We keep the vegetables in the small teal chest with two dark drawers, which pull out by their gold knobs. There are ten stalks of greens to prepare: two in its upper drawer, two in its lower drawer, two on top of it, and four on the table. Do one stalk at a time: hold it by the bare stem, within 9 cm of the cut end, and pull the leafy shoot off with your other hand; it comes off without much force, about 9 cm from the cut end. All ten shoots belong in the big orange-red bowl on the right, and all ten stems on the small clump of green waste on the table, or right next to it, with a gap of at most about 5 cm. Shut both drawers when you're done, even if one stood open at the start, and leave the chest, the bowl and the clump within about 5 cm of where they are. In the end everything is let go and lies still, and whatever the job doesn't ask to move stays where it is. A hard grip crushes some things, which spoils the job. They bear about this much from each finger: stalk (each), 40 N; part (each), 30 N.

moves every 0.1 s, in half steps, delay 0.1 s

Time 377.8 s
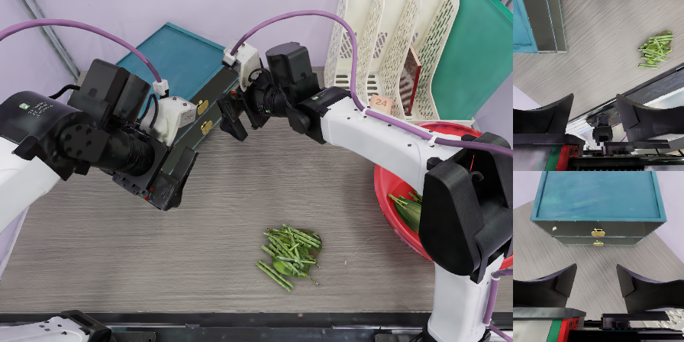C559 R486635365426545549556501583086 L457626315523591534583500444086

R499504502
R499504502
R499504502
R499504502
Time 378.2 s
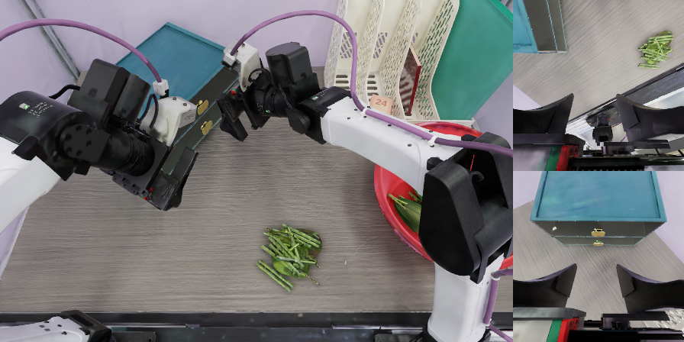C559 R486635365426545549556501583086 L457626315523591534583500444086

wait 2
R500504502
R500504502
R500504502
R500504502
R500504500
done
